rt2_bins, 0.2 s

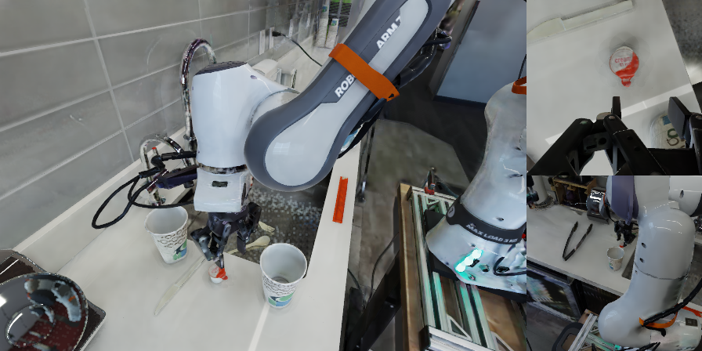R 472 288 260, -8 11 -99, -42 -90 -7, 50. Camera 321 553 692, 27 -75 -61, -92 -38 6

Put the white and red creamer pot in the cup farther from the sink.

0 130 130 126 124 124 133 111
